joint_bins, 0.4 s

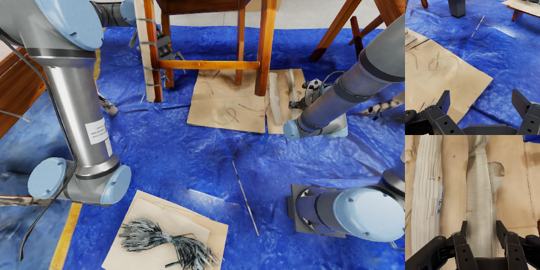R joints -75 -131 -138 23 83 13, 506 -462 44, 41 -1 -91, 0 -100 1, 44. L joints -89 -134 -77 -107 59 154, 533 172 196, -63 -52 -58, -64 77 0, 87. Camera -12 -47 812, 37 9 -92, 11 -99 -5

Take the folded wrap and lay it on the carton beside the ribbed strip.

128 122 129 133 128 128 12 128 128 128 128 128 128 254
